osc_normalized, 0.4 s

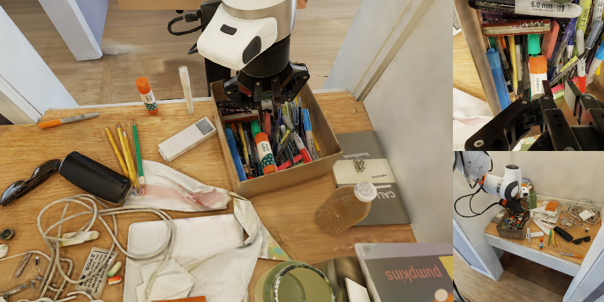R 642 114 142, 11 17 -98, -12 98 16, 22. Camera 928 43 553, -45 0 -89, -1 100 0

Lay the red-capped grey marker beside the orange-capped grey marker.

[0.049, 0.184, -0.021, 0.011, -0.007, 0.153, 0.49]
